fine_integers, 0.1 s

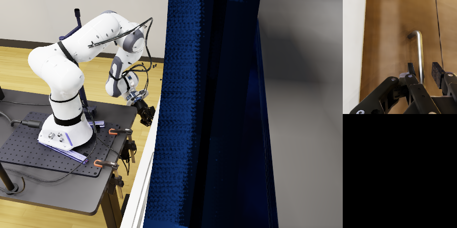R 281 309 67, 75 -54 -39, -47 -1 -88, 31. Camera 572 -828 1223, -13 73 -68, 98 18 0
28115,30930,6674,-13584,19229,-14795,3130

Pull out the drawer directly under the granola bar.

28121,30836,6675,-13594,19206,-14881,2833
